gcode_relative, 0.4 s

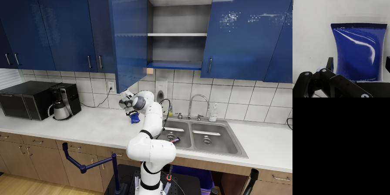R 736 308 257, 21 -21 -96, -36 89 -27, 88. Camera -556 -90 1069, 90 18 -40, 20 -98 0

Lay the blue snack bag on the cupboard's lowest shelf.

G91 G1 X3.1 Y-2.8 Z-13.0
